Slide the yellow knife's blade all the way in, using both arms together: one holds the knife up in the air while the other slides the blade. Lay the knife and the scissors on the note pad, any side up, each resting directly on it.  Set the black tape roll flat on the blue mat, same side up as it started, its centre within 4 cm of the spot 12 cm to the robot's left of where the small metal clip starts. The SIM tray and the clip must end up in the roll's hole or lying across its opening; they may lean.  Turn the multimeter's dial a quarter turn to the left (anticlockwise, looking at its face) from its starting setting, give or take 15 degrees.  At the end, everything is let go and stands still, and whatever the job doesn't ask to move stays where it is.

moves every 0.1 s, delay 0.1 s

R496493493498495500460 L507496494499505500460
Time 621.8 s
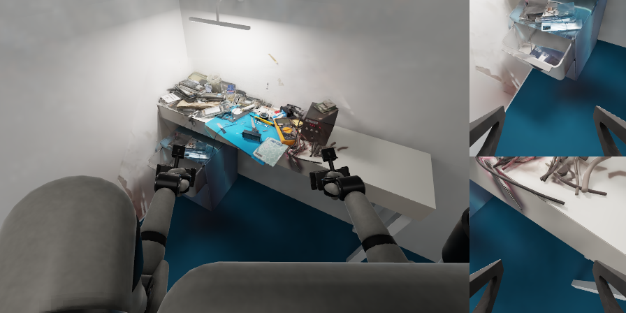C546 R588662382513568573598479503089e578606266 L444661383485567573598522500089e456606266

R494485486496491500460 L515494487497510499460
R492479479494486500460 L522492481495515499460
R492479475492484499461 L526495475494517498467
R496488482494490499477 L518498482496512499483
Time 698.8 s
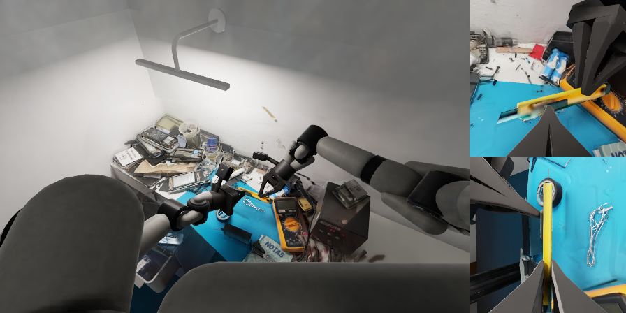C545 R518645347438571467535563569007e582571295 L507645350576543550564470429000e427589258

R491496495498499502493 L516500491
R490496495499498502493 L514500492
R490496496499498503493 L513500492
R490496496499498503493 L512500493
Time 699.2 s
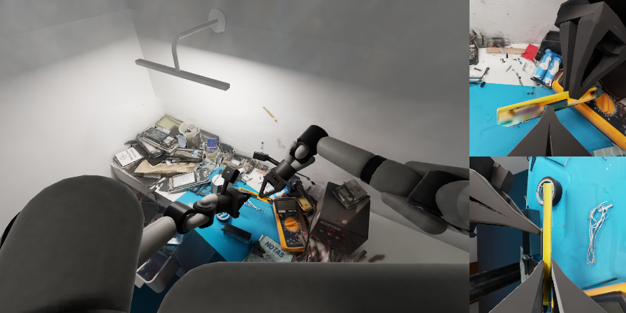C545 R518645347439571466536563569007e582571295 L511645348576543550564470429000e428590257

R489496495499498503493 L513499492
R489495495499498503493 L510496489
R488495495499498503493 L506493487
R490496496499499503493 L496491488
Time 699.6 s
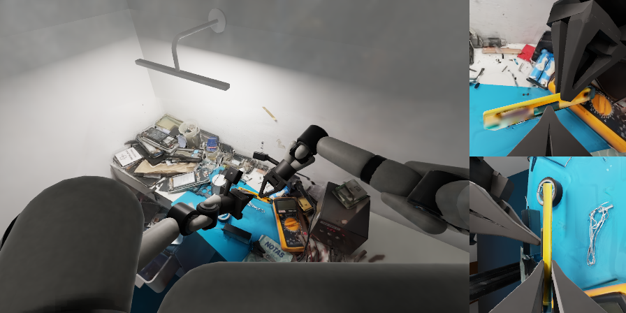C545 R518645346438571466535563569007e582571295 L513645346576542550564470429000e428590257

R495499497 L488492491
L482492496
R506504500 L480494500
R506504501 L483494501
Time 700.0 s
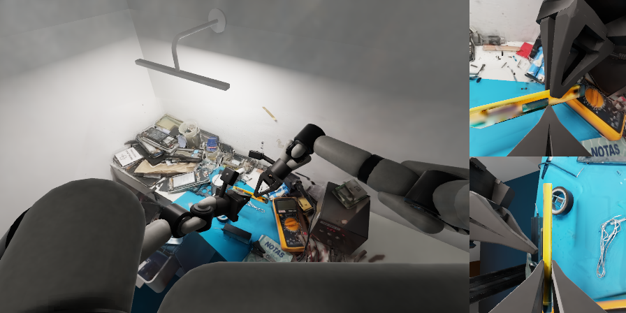C545 R514642346436568465531565569007e581571295 L509642344576543549563469429000e424587255

R504503500 L490494500
R503502500 L492494500
R503502500 L492494500
R502501501 L492494500
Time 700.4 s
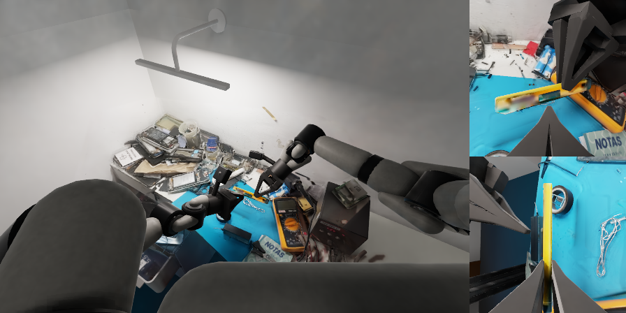C545 R514643345436568465531565569007e581571295 L504641344576544549563470429000e422585254

L492495500
L493494501
L495495501
L498495500
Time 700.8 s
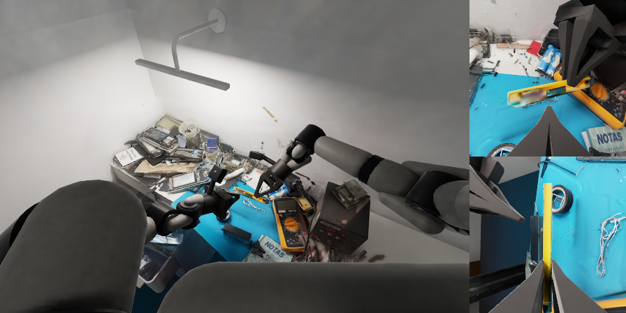C545 R514643345436568465532565569007e581571295 L501641344576544549563470429000e420583254

L500495500
L500495500
L500496500
L500496501
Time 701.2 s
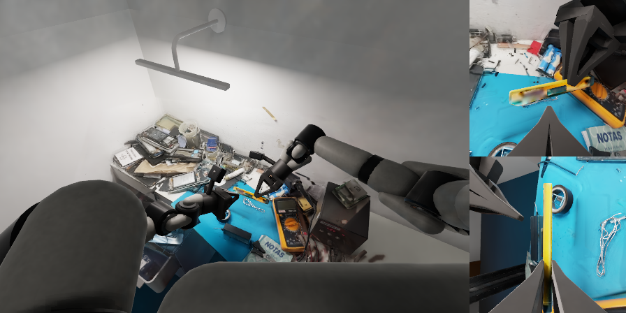C545 R514643345436568465532565569007e581571295 L501640344576544549563469429000e420582254

L500498500
hold
hold
hold
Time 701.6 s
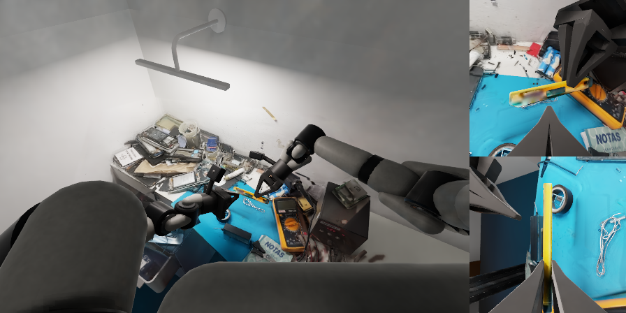C545 R514643345436569465532565569007e582571294 L501640344576543549563469429000e419582254

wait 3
R503501492504502497493 L494497499500504504500
R505501485507504494493 L488495498500507508500
R506501475508506494493 L481493499501509512500
R509504473509508493493 L479491500502510514500
R510504470509508493493 L478492499502511514500
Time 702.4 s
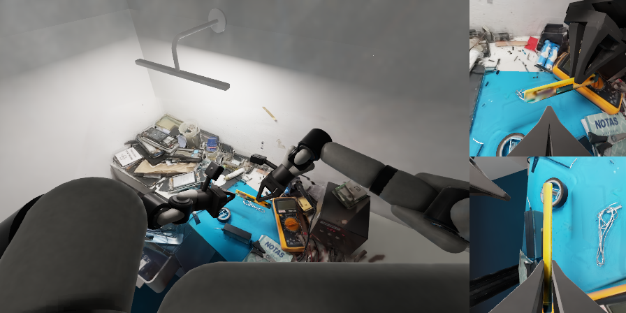C545 R516643341441578478542553574007e588575287 L497637342576549542559474423000e416576256

R509505468509508492493 L478492499502511514500
R509505469509508492493 L477492499502511515500
R508504469510508493493 L477492499502511515500
R508504468509508493493 L477492499502510514500
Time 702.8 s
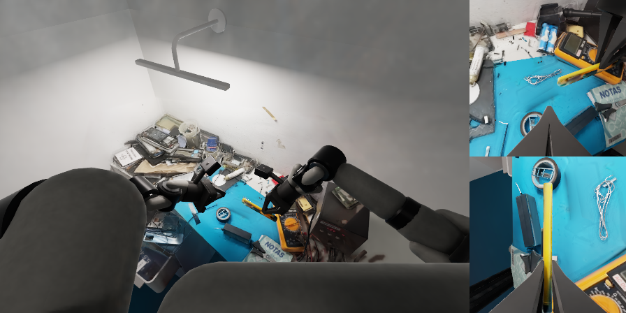C545 R520644331450586498556534575007e595584273 L489634341572561531550486414000e411566259

R507504467509507493493e506516462 L478493498502510514500
R506504468509507493493e506511463 L478492498502510514500
R507503470510508492493 L478492497501510514500
R505505469510507493493 L481494497501509512500
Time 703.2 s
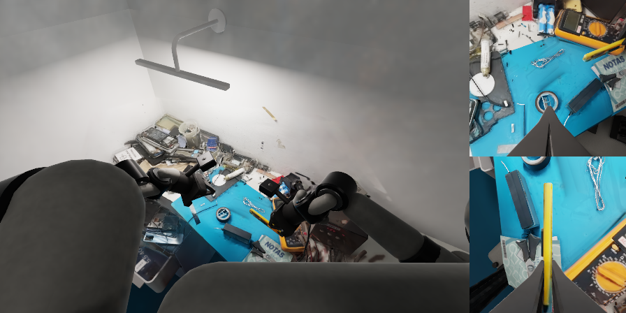C545 R524645320461591517567515572007e597591257 L481630341565573524538496408000e409557260

R507509469509507494493 L484496498501507510500
R508516478506505495493 L491499498500504506500
R503518484 L495501499500501503500
R504517492 L498502499
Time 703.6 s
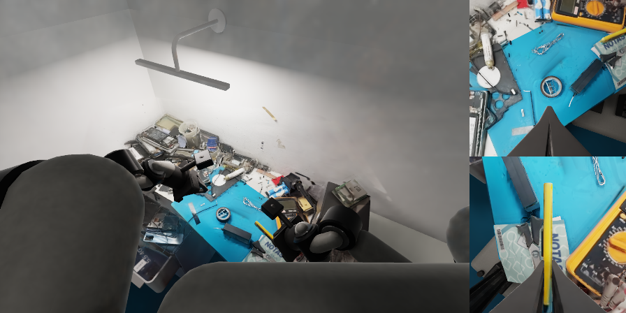C545 R526649311470591530574503567007e597594244 L477628340559578520531500405000e408552261

R505514495501501499493e498503487 L498502499
R501508495e494506487 L499502499
R498507494 L498503499e501494503
R497503498 L498502500e501493504
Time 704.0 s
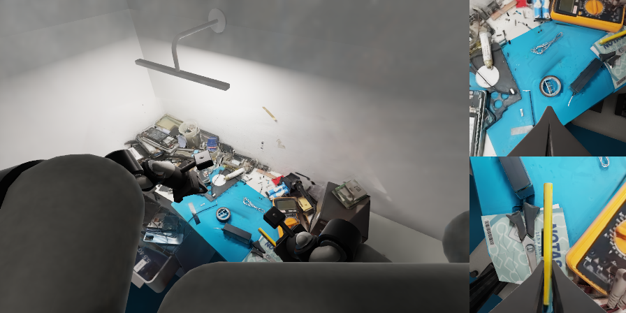C545 R529655309473591531575500566007e597595240 L477629339559579519530500405000e408552261

R500505500 L497499504
R500507499 L499497505
R501508498e496503493
R501508498e496504492
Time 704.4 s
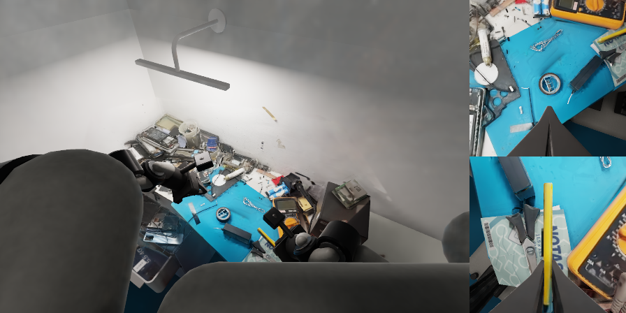C545 R529656309472591532575500566007e596595239 L476629339558579519531500405000e408550262

R499505497
R497501499
L500501498
hold
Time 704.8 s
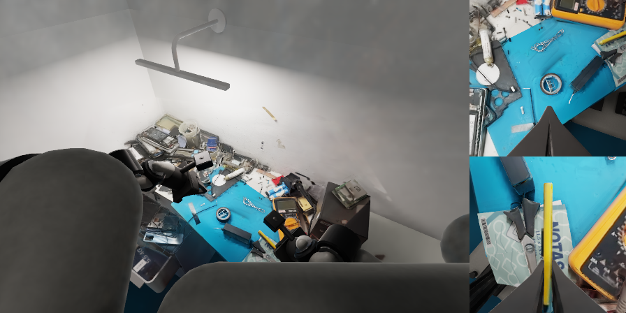C545 R529658308472591531575500566007e596595238 L476629340558579519531501405000e408550262

R498499500
R498499500
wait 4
R500505501
R500510502
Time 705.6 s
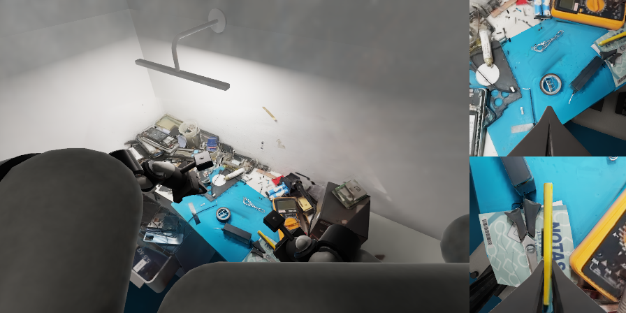C545 R529658308472591531575501566007e595596237 L476629340558579519531501405000e408550262

R500509502
R499507501
R498506501
R500507501
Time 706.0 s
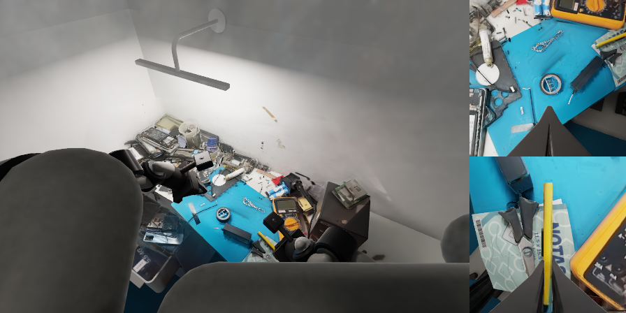C545 R529661309472591531575501566007e595596238 L476629340558579519531501405000e408550262

R499506501
R498506501e495504497
R498506500e495504496
R499507498
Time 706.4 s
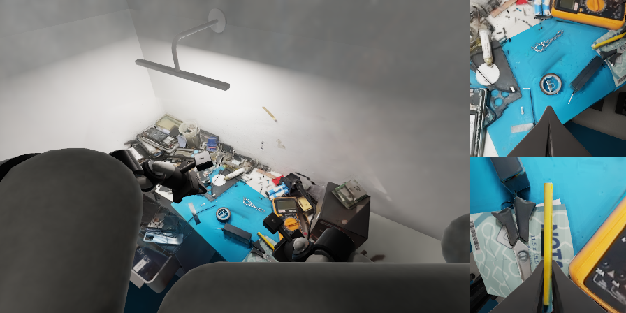C545 R529664310472591532575500566007e594597238 L476629340558579519531501405000e408550262

R501506498
R500502499
hold
hold
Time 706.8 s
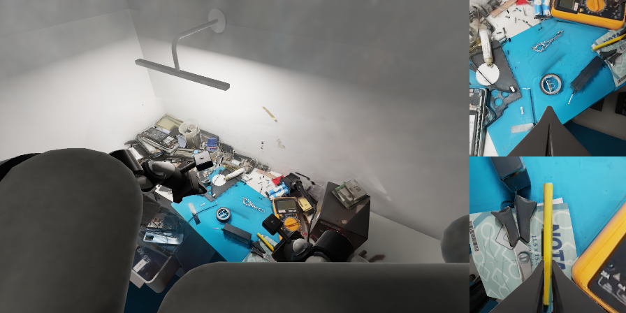C545 R529665310471591531575501566007e593597237 L476629340558579519531501405000e408550262

R500501499500500500514
R500501499500500500509
R500501499500500500507
hold
hold
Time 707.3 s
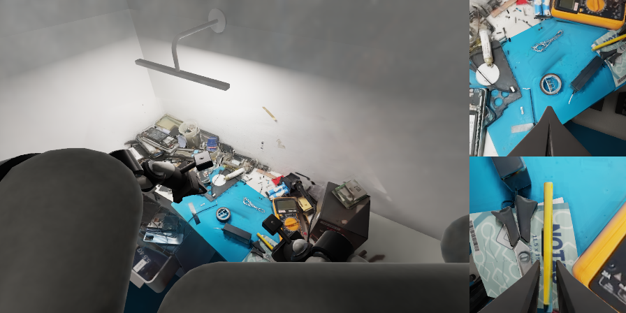C545 R529665309471590532575501566016e593597237 L476629340558579519531501405000e408550262

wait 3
R499486503
R496472505500499499500
R497470511498492497500
R501477517497487495500
R506484520497484493500
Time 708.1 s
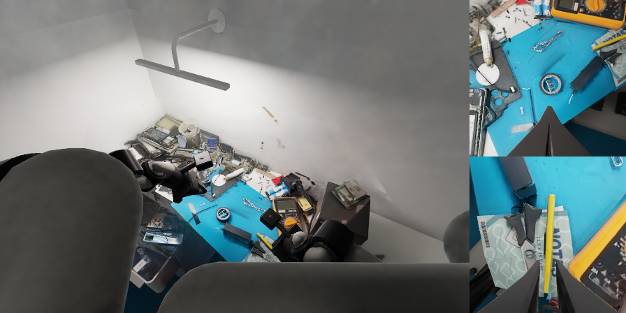C545 R528658311472592528570500571016e595595242 L476629340558579519531501405000e408550262

R510490517497483492500
R511492516496482491500
R512491520497483491500e512459552
R511489522498483491500e507457549
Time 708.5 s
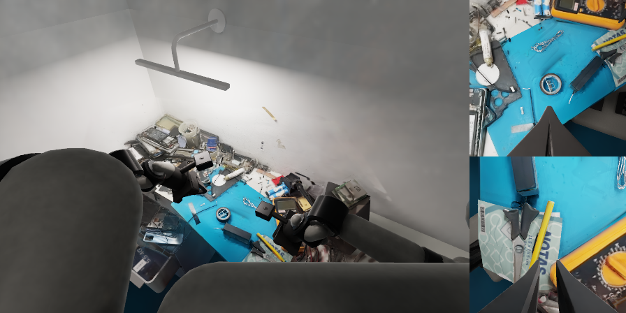C545 R530655315476596515551500586016e600585261 L476629340558579519531501405000e408550262

R510488520497483492500
R510488521498483492500
R507489521498483492500
R507491518497483492500
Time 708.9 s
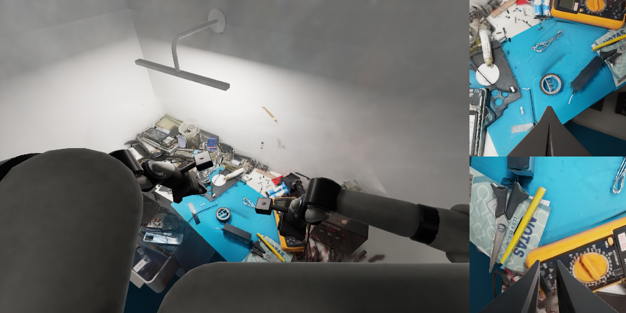C545 R534653320485599504529501596016e601570276 L476629340558579519531501405000e408550262

R507492516497483492500
R507493514497482493500
R507495513497482493500
R508495513497483492500
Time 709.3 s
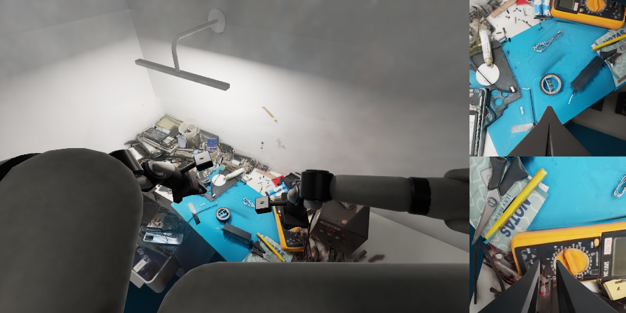C545 R538652325496600495505505600016e598558286 L476629340558579519531501405000e408550262

R508496512497483492500
R506496511497483493500
R507496511497483492500
R508497510496483492500
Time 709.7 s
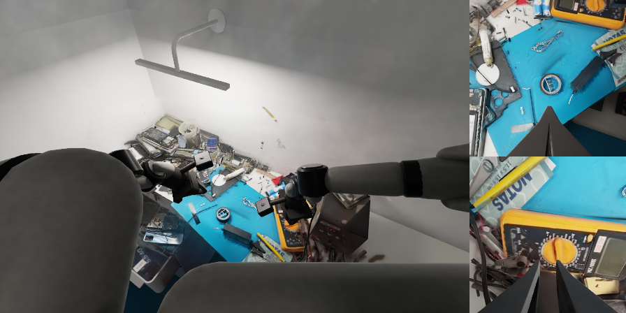C545 R542652328508599490482511598016e593551292 L476629340558579519531501405000e408550262

R506497510496483493500
R503497507498490496500
R501501503500496498500
R500505500
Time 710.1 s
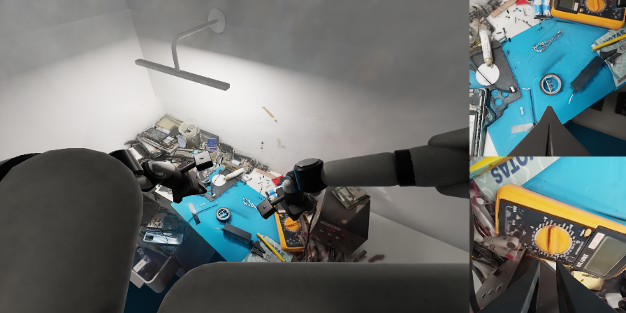C545 R544652331517598489466517592016e590547295 L476629340558579519531501405000e408550262

R501507500499498499500
R499507500
R499508499499498499500
R499506498
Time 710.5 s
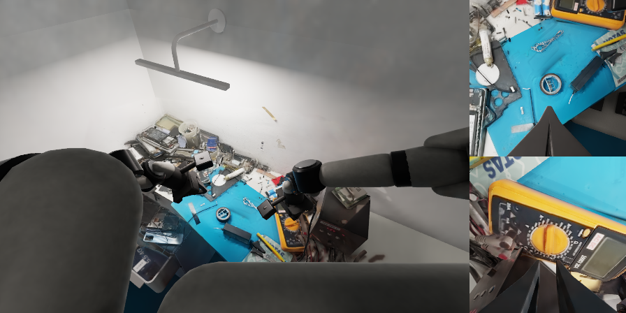C545 R545654332519598489464517592016e589548295 L476629340558579519531501405000e408550262

R499503498
R499501498
R499501498
R499501498
R499500498
hold
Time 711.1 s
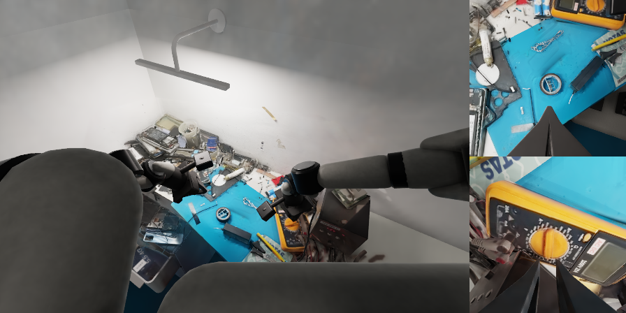C545 R544655332519598489463517591016e588549295 L476629340558579519531501405000e408550262

hold
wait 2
R499502499500501500508
R499504498500503500508
R497505498500504500505
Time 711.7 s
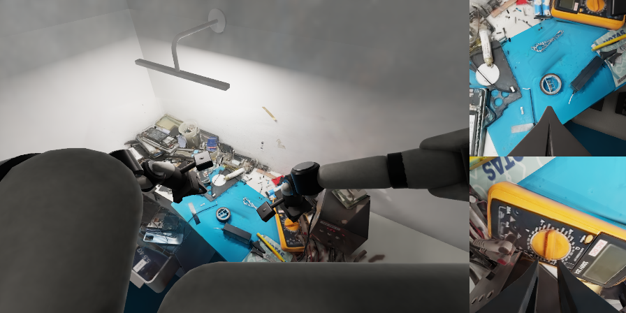C545 R544655331519597489464518591020e588550295 L476629340558579519531501405000e408550262

R498505499500505500500
R498506500500504501500
R498507500500504501500
R499505501
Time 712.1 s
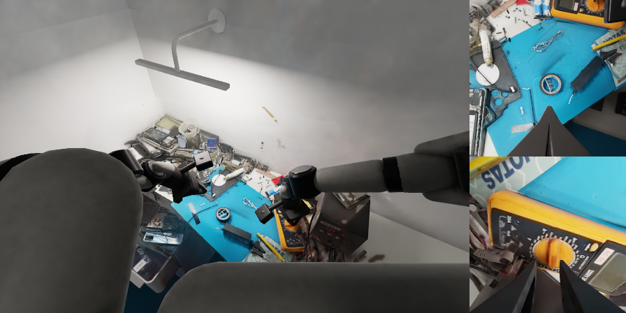C545 R544658330520597487467519593023e587552296 L476629340558579519531501405000e408550262

R498504501
R498504502
R499505503
R499504503
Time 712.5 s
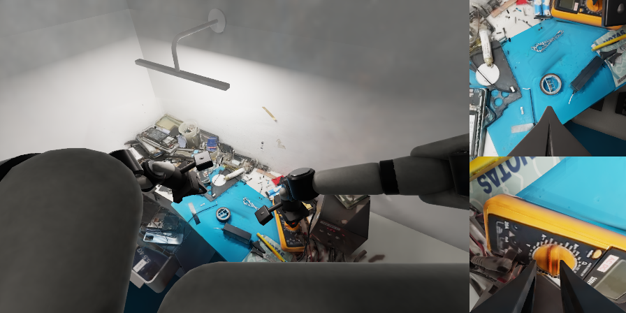C545 R544660330520597486469519593023e587553296 L476629340558579519531501405000e408550262

R499502503
R499500503
R499500503
R499499503
R499499503
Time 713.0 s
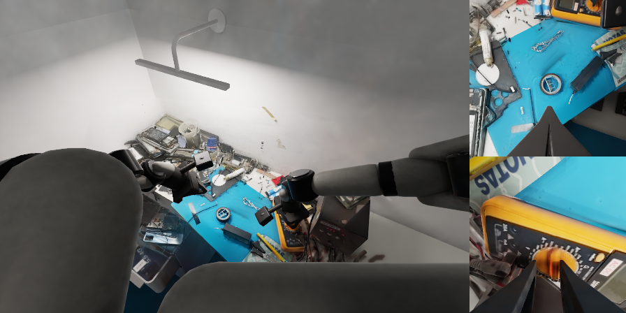C545 R544661330519597486469519593023e586554296 L476629340558579519531501405000e408550262

R500500503
R500500502
hold
hold
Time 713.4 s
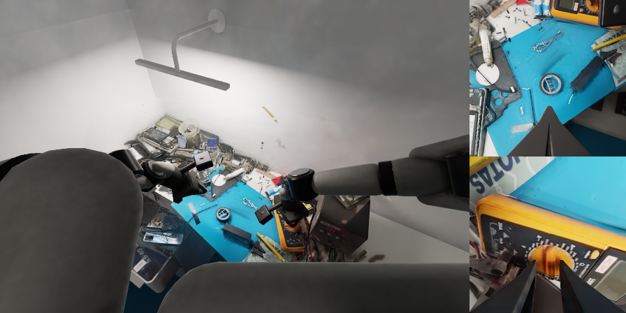C545 R544660330519597487470518594023e586554296 L476629340558579519531501405000e408550262

hold
R499501500
R500503499
R500503499
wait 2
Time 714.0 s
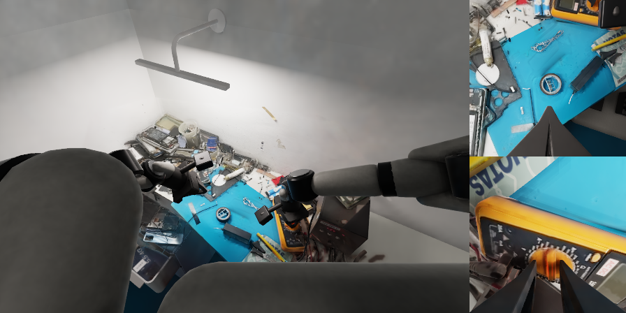C545 R544661330519597487470518594023e586555295 L476629340558579519531501405000e408550262

hold
R500500501500500500477
R500500500500500500477
R500500500500500500489
R501500499500499500492
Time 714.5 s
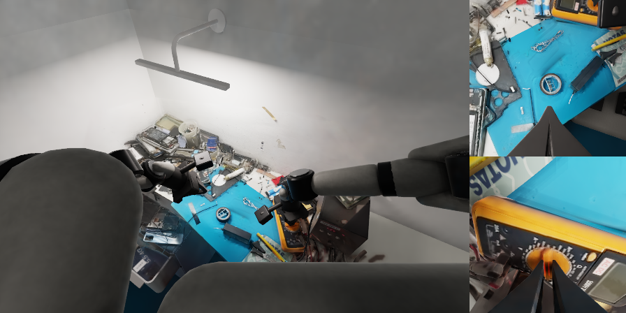C545 R544661331519597487470518594008e586555295 L476629340558579519531501405000e408550262

R500500499500499500492
R500500499500500500492
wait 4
R500500500499495501492
R500500500499490503492
R500500500498485504492
R501500500498483504492
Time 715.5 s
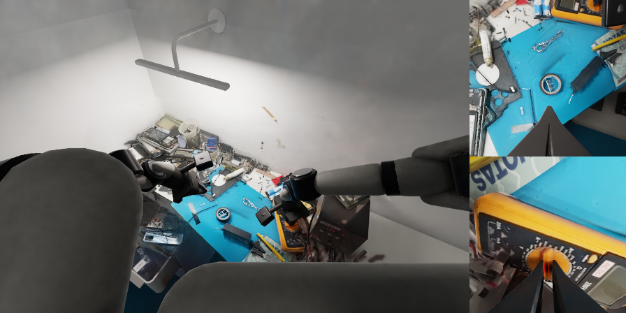C545 R544661331517598488461518590008e587553295 L476629340558579519531501405000e408550262

R500500500497482504492
R501500500497482504492
R501500501497482504492
R501500501497482504492
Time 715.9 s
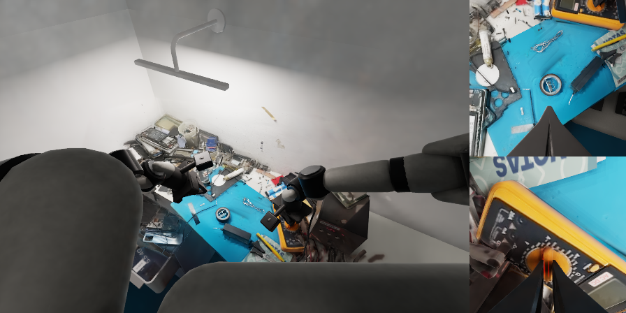C545 R543661330514598487439518577008e589551295 L476629340558579519531501405000e408550262

R501500501497482504492
R501500502497483503492
R501500502496483503492
R500500502496482502492
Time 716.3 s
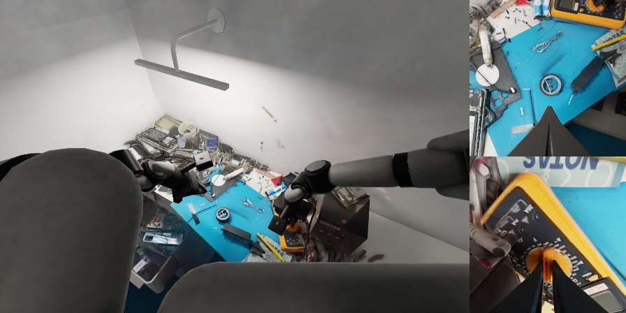C545 R544661330512598485420518558008e588549295 L476629340558579519531501405000e408550262

R500500502496482502492
R500500502496483502492
R500500502496483502492
R499500503496483502492
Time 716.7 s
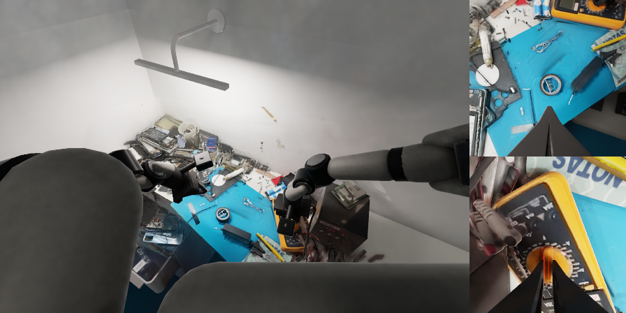C545 R544661330512598482408518534008e586549297 L476629340558579519531501405000e408550262

R499501503496482501492
R499501503496482501492
R498501503495483500492
R498501503495483500492
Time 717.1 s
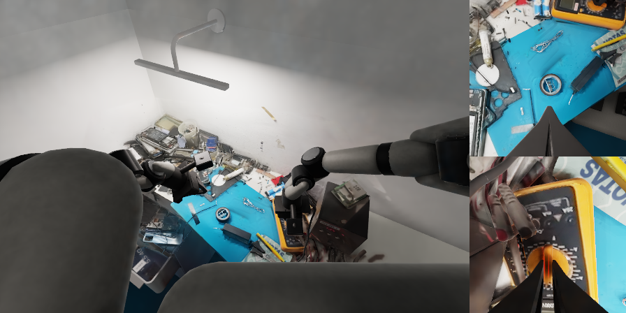C545 R545661330516596478402518508008e581551299 L476629340558579519531501405000e408550262

R498501503496483500492
R497501503496483500492
R497501503496483499492
R497501504496483499492
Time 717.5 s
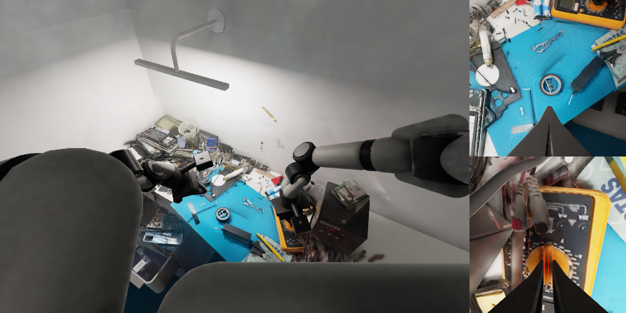C545 R545661329522594475403518482008e574553302 L476629340558579519531501405000e408550262

R496501504497487500492
R496501504498491500492
R496501504500496500492
R496501504
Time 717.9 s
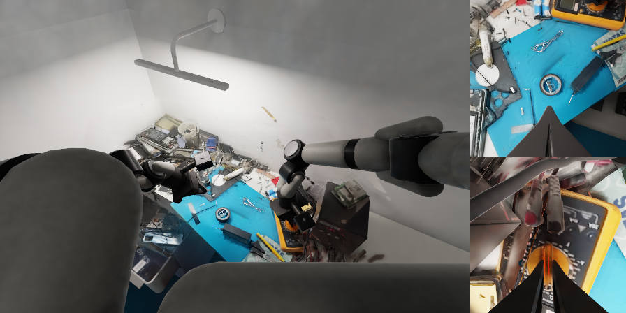C545 R545661329527593474408517464008e568555304 L476629340558579519531501405000e408550262

R496501504
R496501504
R496501504
R496501504
R496501504
R496501504
R496501504502500500516
R496501504502500500516
R497501504502500500514
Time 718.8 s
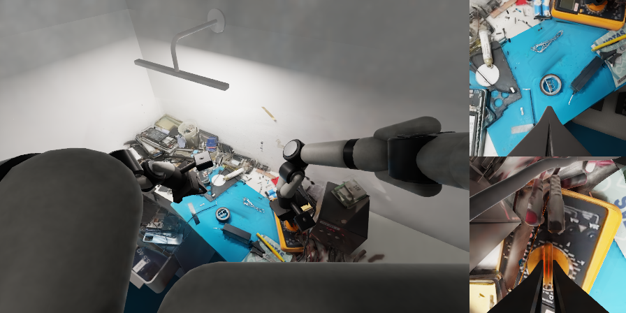C545 R545661330528593474408517464014e568555304 L476629340558579519531501405000e408550262

R497501502
R497501501
R497501501
R497501501
R497501501
R497501501
R494489504
R490477507
